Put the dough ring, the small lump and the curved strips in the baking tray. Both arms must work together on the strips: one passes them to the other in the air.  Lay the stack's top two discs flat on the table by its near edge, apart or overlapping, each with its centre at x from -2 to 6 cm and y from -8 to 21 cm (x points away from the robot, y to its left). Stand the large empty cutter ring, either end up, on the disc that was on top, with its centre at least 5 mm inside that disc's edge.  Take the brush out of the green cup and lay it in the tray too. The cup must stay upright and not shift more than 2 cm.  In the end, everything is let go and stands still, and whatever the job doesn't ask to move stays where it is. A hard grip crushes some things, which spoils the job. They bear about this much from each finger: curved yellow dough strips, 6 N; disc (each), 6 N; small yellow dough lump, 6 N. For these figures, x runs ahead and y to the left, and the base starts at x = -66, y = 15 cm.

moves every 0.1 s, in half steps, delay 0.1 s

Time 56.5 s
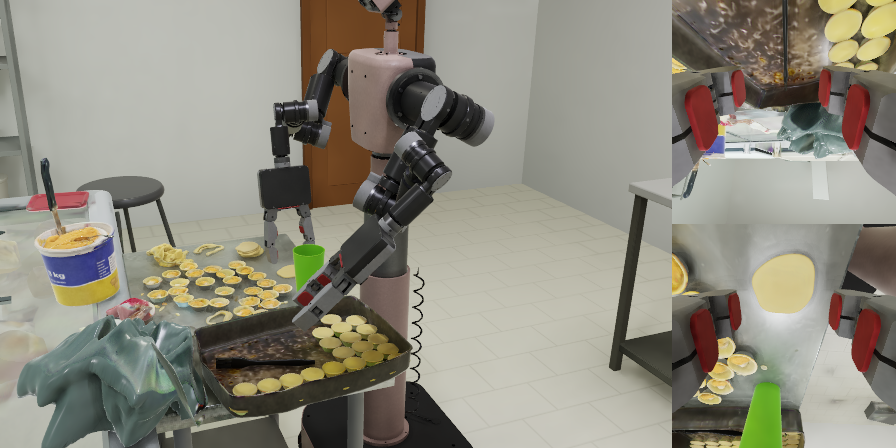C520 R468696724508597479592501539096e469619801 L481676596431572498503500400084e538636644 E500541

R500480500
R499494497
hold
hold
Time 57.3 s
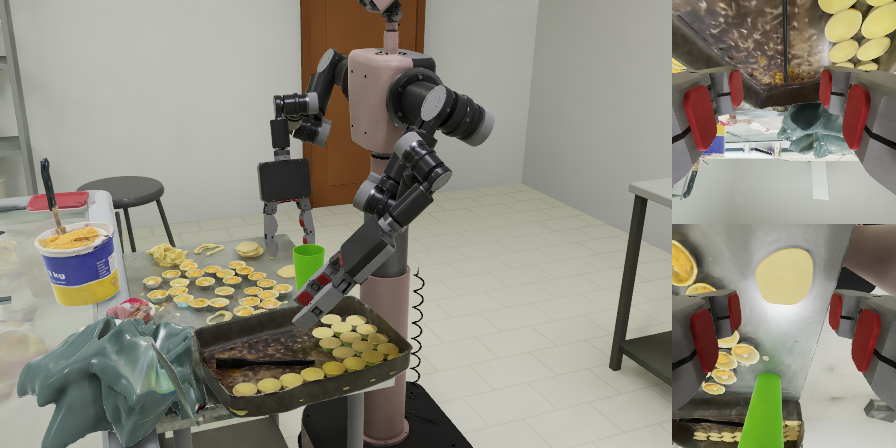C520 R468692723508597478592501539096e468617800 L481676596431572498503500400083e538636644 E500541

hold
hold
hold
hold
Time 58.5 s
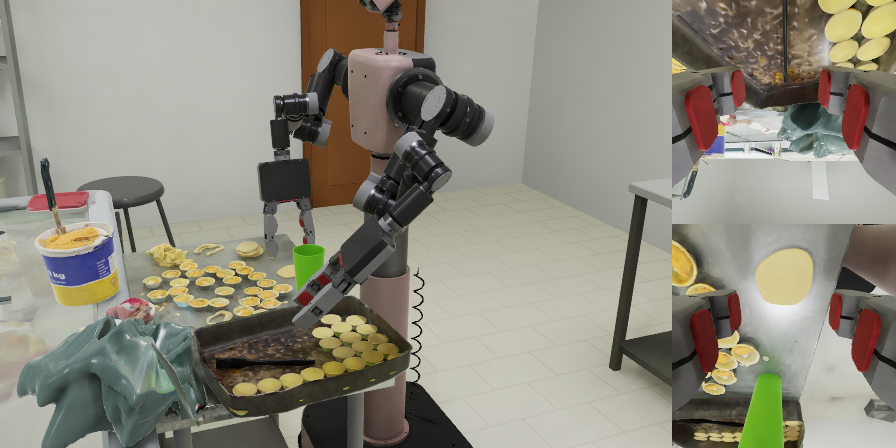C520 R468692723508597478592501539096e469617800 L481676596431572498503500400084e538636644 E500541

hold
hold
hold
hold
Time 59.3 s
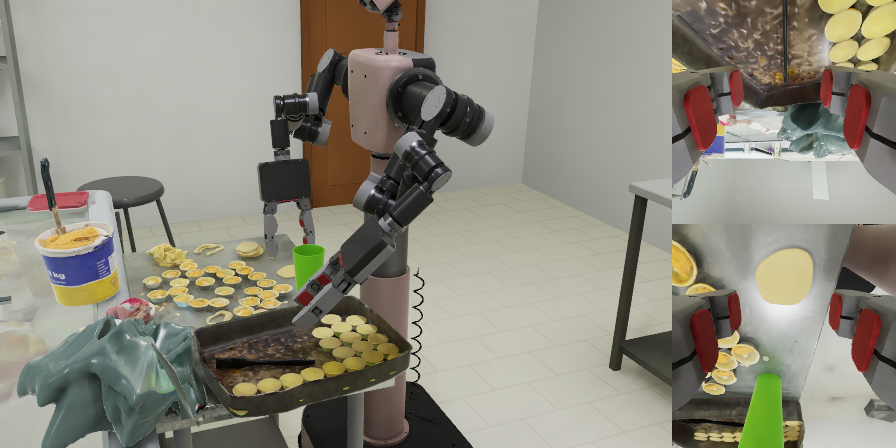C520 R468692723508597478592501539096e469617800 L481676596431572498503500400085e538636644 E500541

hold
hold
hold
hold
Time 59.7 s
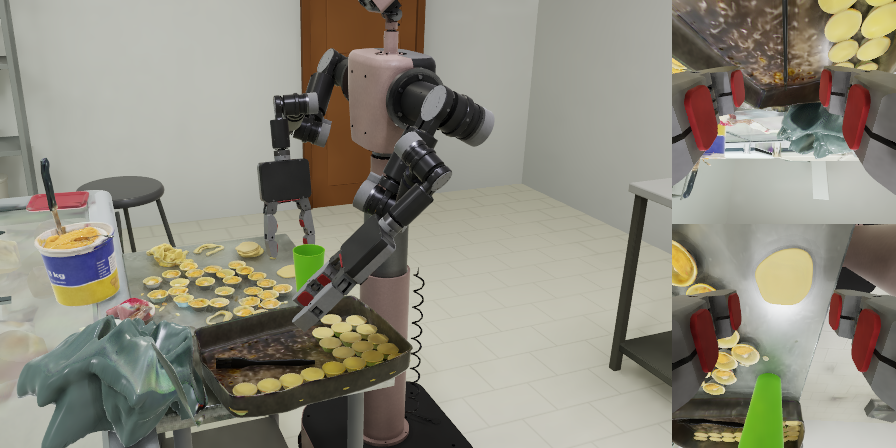C520 R468692723508597478592501539096e469617800 L481676596431572498503500400085e538636644 E500541

hold
hold
hold
hold
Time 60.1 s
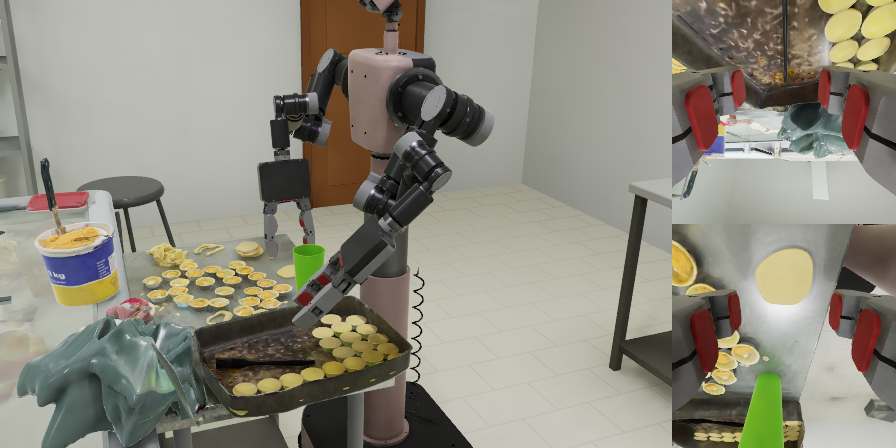C520 R468692723508597478592501539096e469617800 L481676596431572498503500400084e538636644 E500541

hold
hold
hold
hold
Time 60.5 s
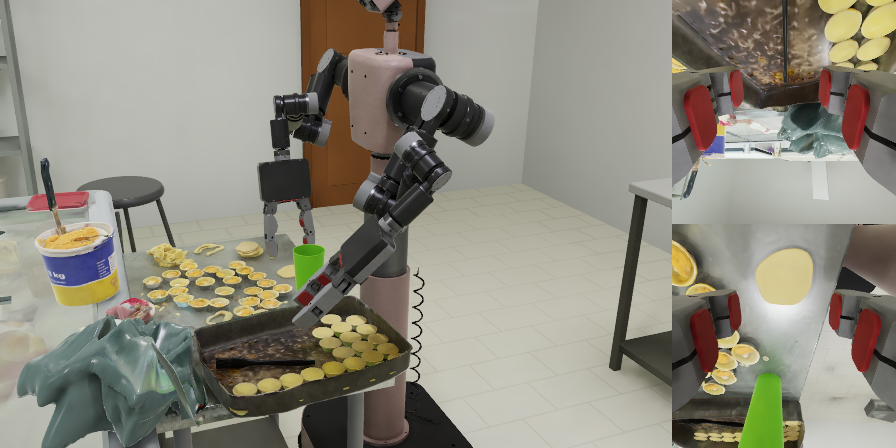C520 R468692723508597478592501539096e469617800 L481676596431572498503500400084e538636644 E500541

hold
hold
R494502506502498501500e497500503
R478506522503492503500e491498507
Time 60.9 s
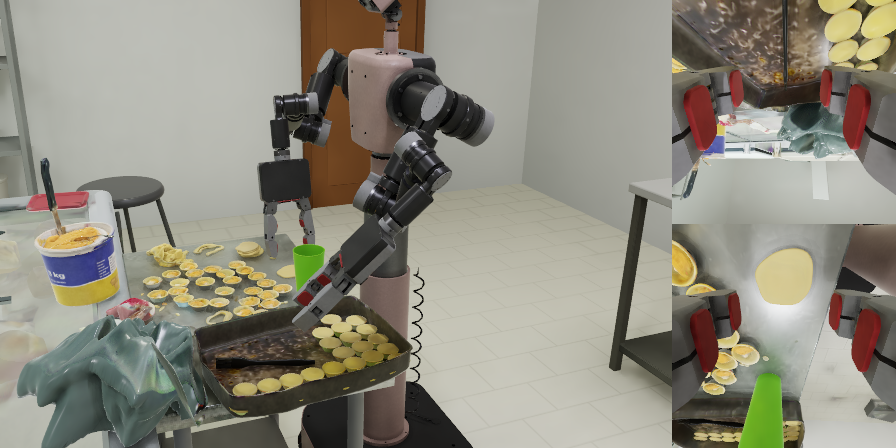C520 R468692724508597479592501539096e468617800 L481676596431572498503500400084e538636644 E500541

R456510540506484508500e480498514
R437510559509478510500e473492518
R424508571513472511500e467486520
R418504577513470511500e462482525
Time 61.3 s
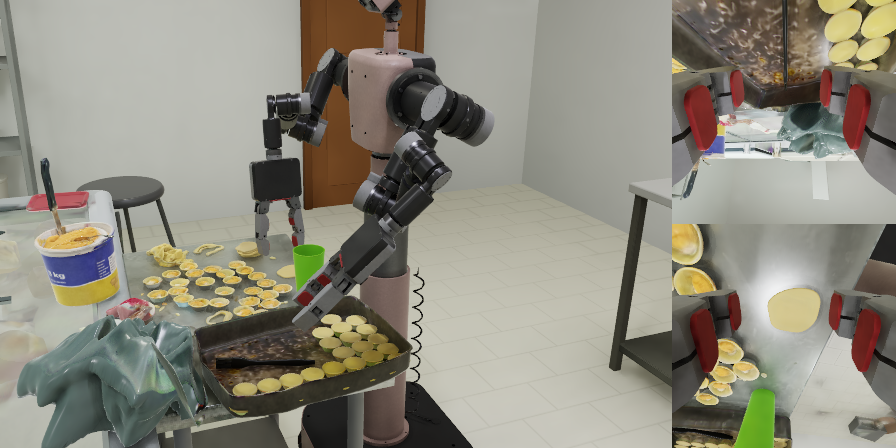C520 R458694733505599485585503552096e464616803 L481676596431572498503500400085e538636644 E500541

R417498581512470508500e460482529
R418492582513470507500e463480527
R426488574511474506500e466478524
R438486563509478505500e471480524
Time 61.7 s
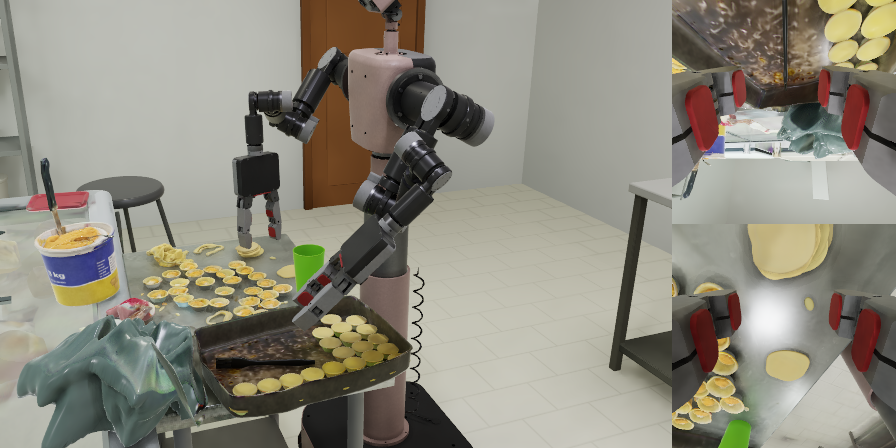C520 R442693749502600495571502571096e457612808 L481676596431572498503500400084e538636644 E500541

R455488550508482503500e479484518
R473492529504490501500e488490511
R490498509e496496505
R497500501
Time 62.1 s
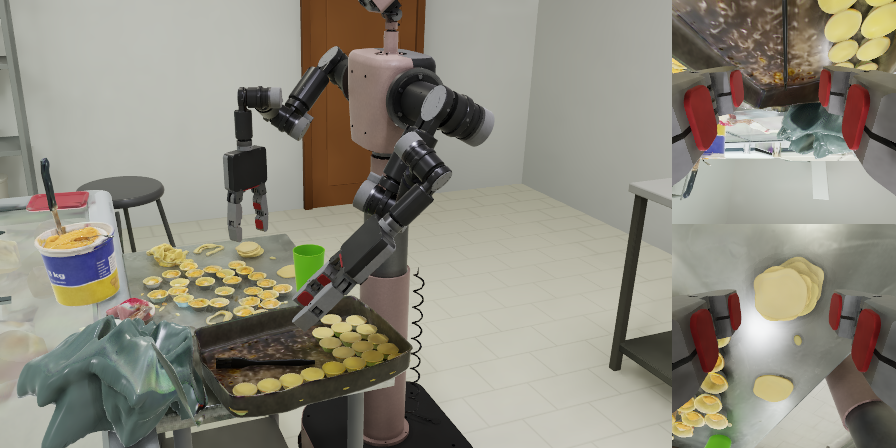C520 R434691758500600499563500578096e453609812 L481676596431572498503500400084e538636644 E500541

hold
hold
hold
hold
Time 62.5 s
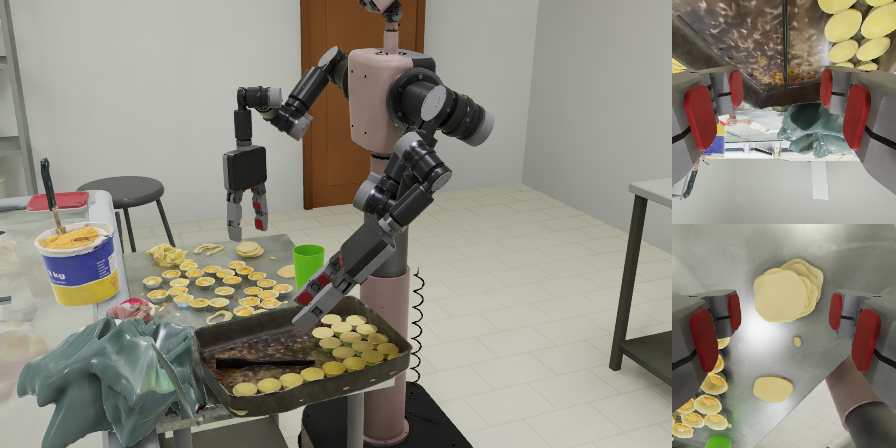C520 R433691758500600500563500578096e453609812 L481676596431572498503500400084e538636644 E500541

hold
hold
hold
hold
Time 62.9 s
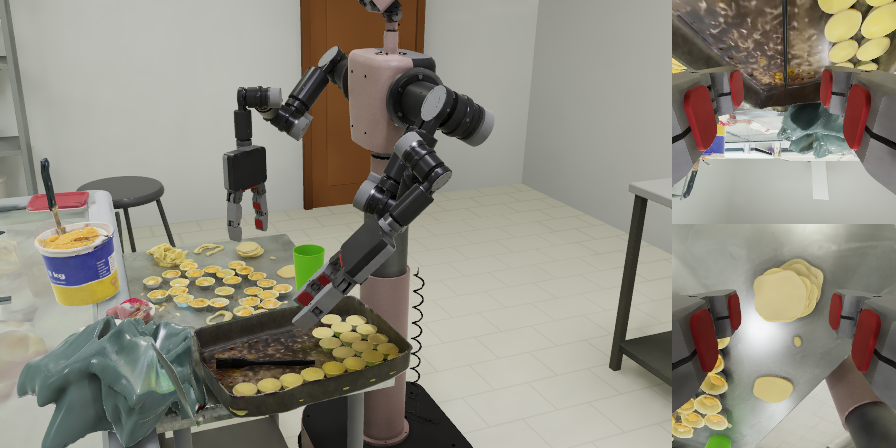C520 R433691758500600500563500578096e453609812 L481676596431572498503500400085e538636644 E500541

hold
hold
hold
hold
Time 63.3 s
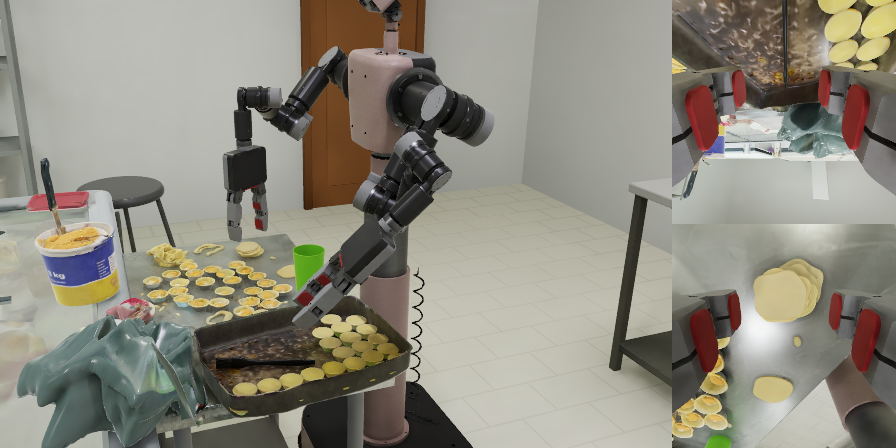C520 R433691758500600500563500578096e453609812 L481676596431572498503500400084e538636644 E500541

R496510499
R491520497
R492516497
R496518499
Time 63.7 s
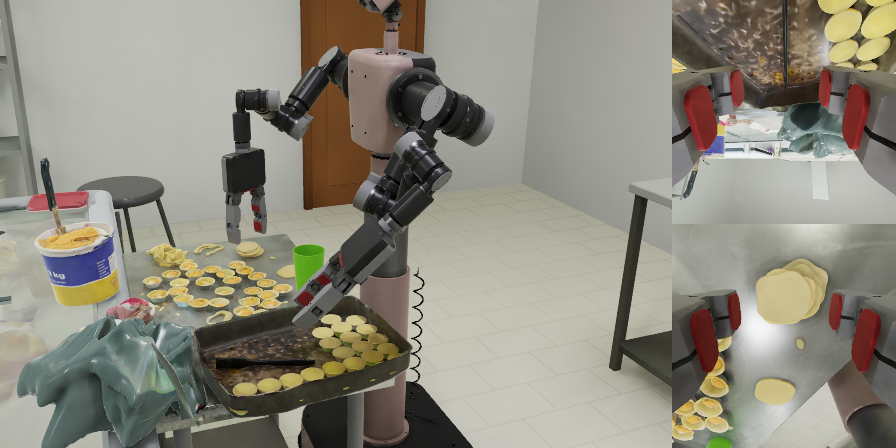C520 R432693758501600499563500578096e453610812 L481676596431572498503500400084e538636644 E500541

R498524499
R497528501
R497526501
R499524502
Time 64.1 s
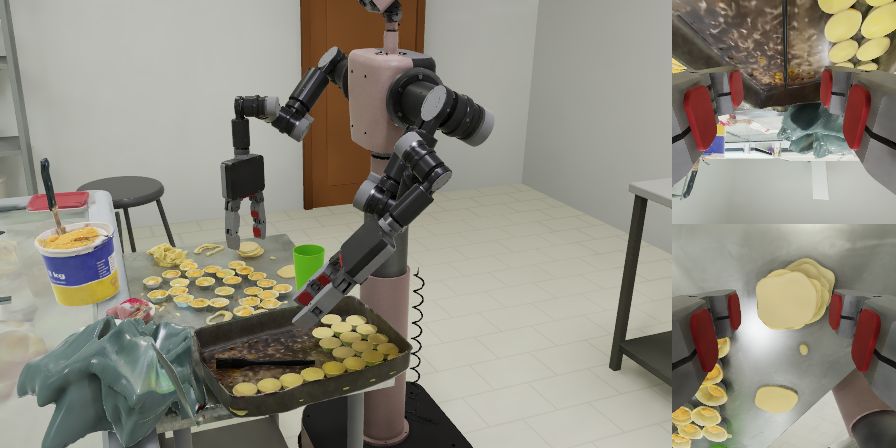C520 R432698757501600499563500578096e453611812 L481676596431572498503500400084e538636644 E500541

R500524500
R500514500
hold
R500500500500500500485e509506493
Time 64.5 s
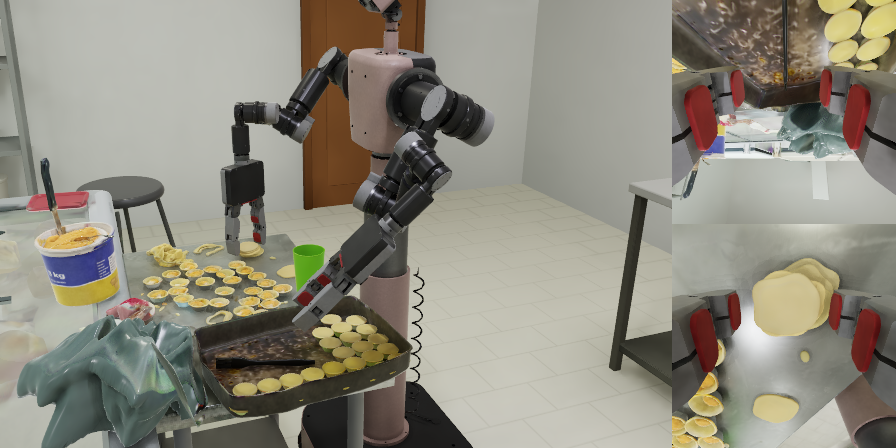C520 R432702757501600499563500578096e454612812 L481676596431572498503500400085e538636644 E500541

R500500500500500500485e509506493
R503500499501500498496
R499498502500500500491
R500498500500500500496
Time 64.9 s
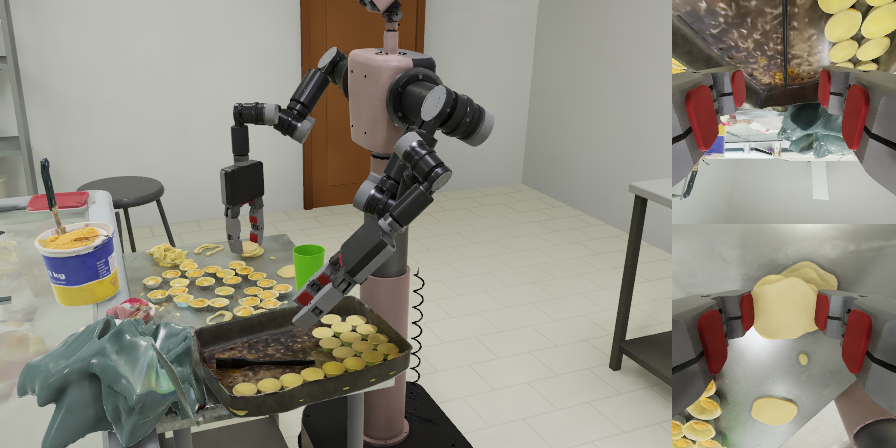C520 R431702758501600500563500578071e455613812 L481676596431572498503500400084e538636644 E500541

R500500500500500500492
hold
hold
hold
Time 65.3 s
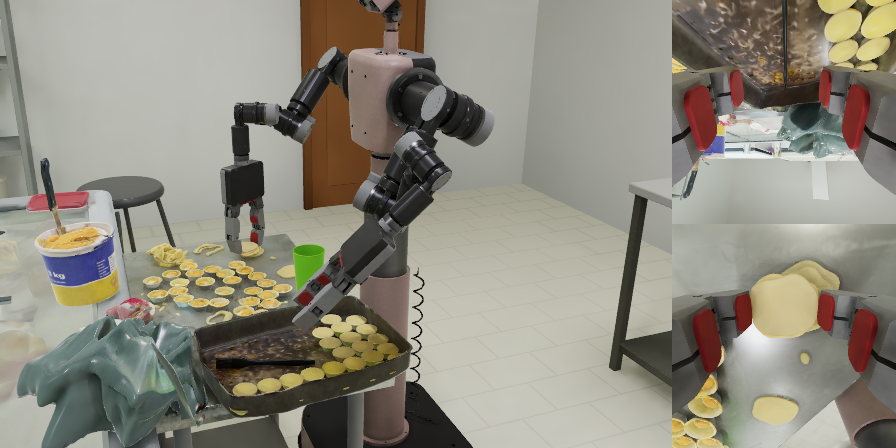C520 R431702758501600499563500578066e455613812 L481676596431572498503500400084e538636644 E500541

hold
R500488500
R500478500
R498462499
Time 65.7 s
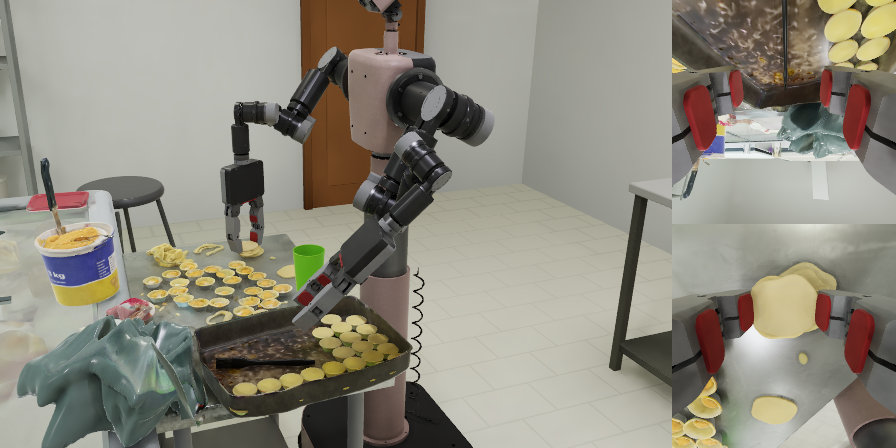C520 R431701758501600500563500578066e455613812 L481676596431572498503500400084e538636644 E500541

R500450500
R499458497
R499468496
R501482498
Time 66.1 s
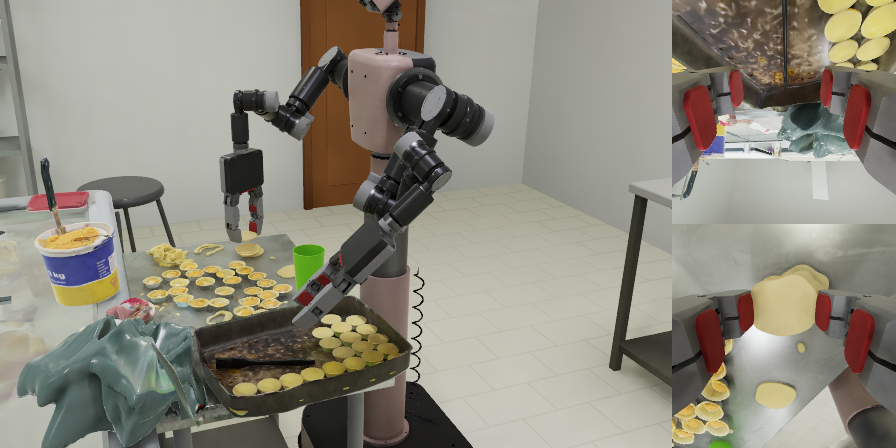C520 R431693758500600500562500578066e453609811 L481676596431572498503500400085e538636644 E500541

R498494499
hold
hold
hold
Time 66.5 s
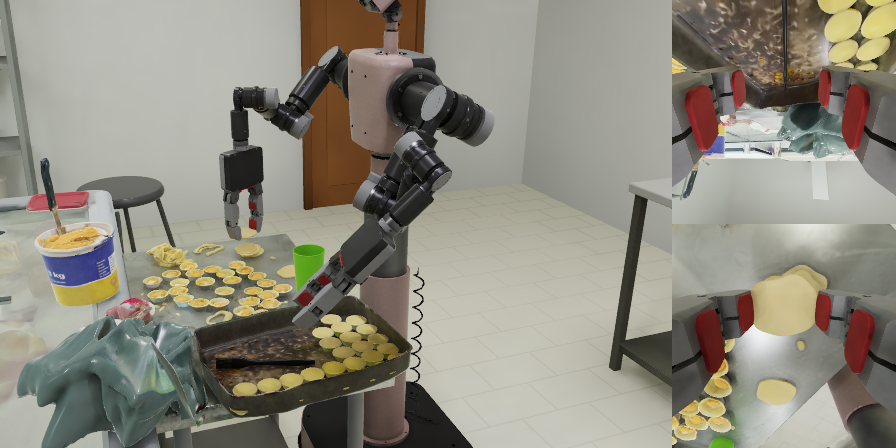C520 R431691758500600500563500578066e453609810 L481676596431572498503500400084e538636644 E500541

hold
hold
hold
hold
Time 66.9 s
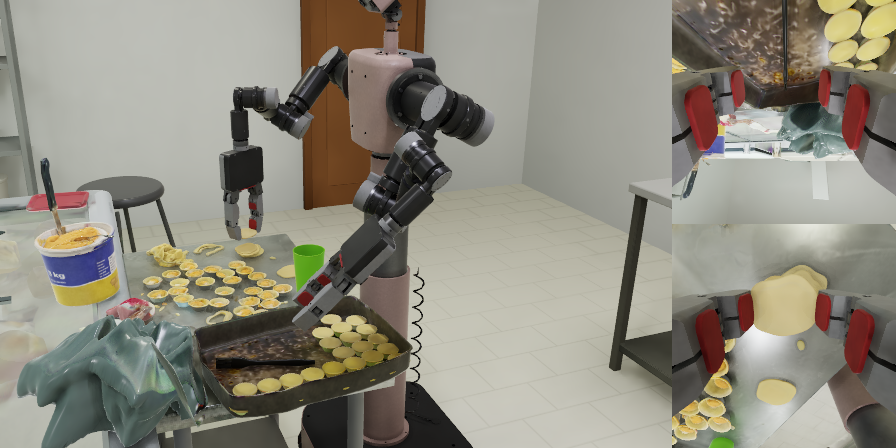C520 R431691758500600500563500578066e453608810 L481676596431572498503500400085e538636644 E500541

hold
hold
hold
hold
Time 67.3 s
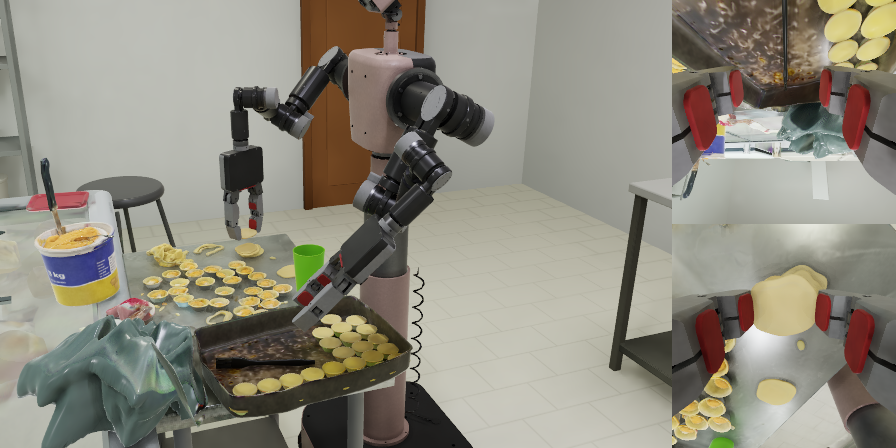C520 R431691758500600500563500578066e453608810 L481676596431572498503500400084e538636644 E500541

hold
hold
hold
hold
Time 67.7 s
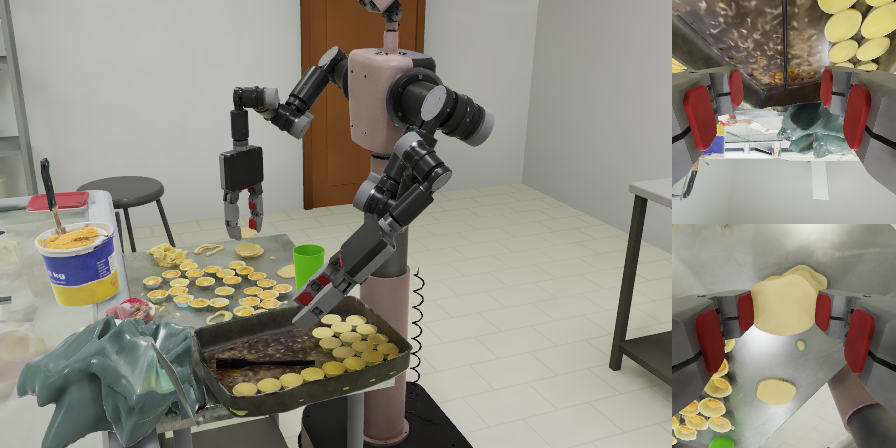C520 R431691758500600500563500578066e453608810 L481676596431572498503500400085e538636644 E500541

hold
hold
hold
hold
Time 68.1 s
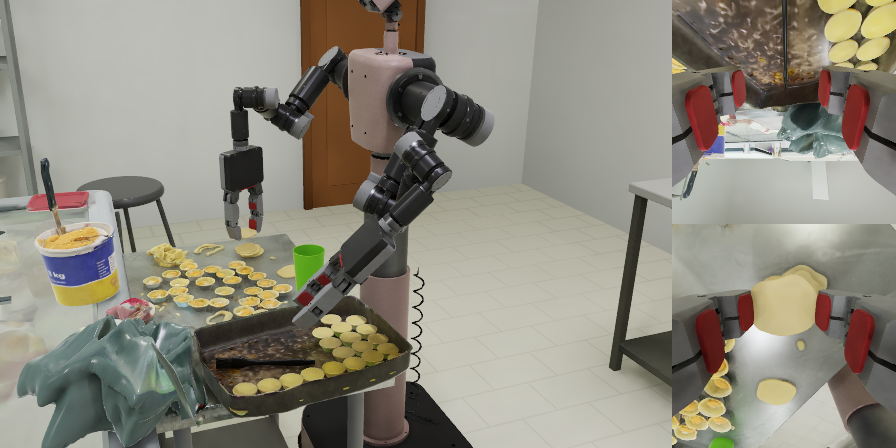C520 R431691758500600500563500578066e453608810 L481676596431572498503500400084e538636644 E500541

hold
hold
hold
hold
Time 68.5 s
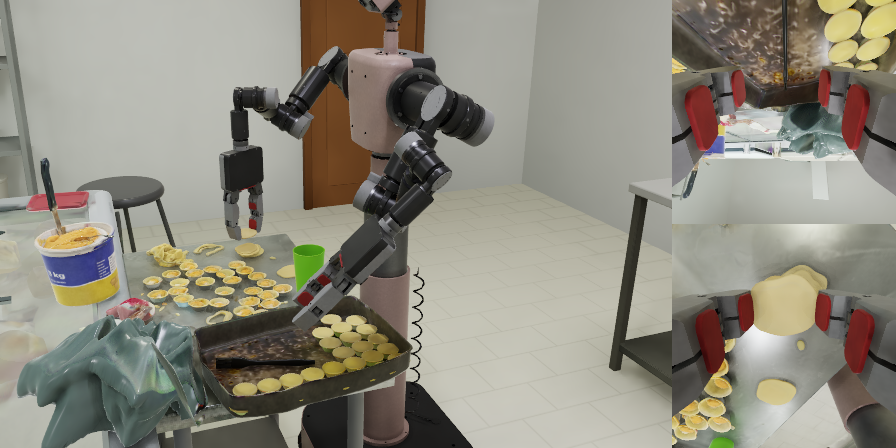C520 R431691758500600500563500578066e453608810 L481676596431572498503500400084e538636644 E500541

hold
hold
hold
hold
